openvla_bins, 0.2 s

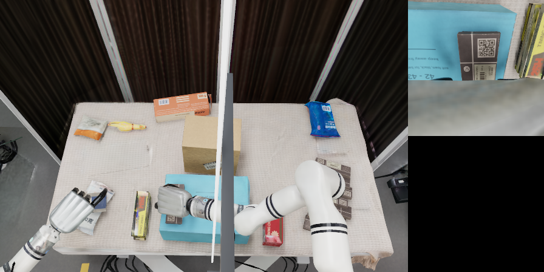R -88 208 1097, 2 34 94, -100 -3 3, 66, tips -21 81 131, -34 135 145, -31 76 88, -43 78 70, -59 76 60. L -324 190 1037, 36 -11 93, 67 -66 -34, 86, tips 2 73 139, 15 144 149, 19 75 87, 34 77 76, 49 78 63. Camera 1200, -1 -49 -87

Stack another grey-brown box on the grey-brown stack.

148 119 130 125 133 139 175 128 128 128 128 128 128 128 128 128 128 128 128 128 128 128 128 128 128 128 128 128 220 128 128 128 128 128 128 128 128 128 128 128 128 128 128 128
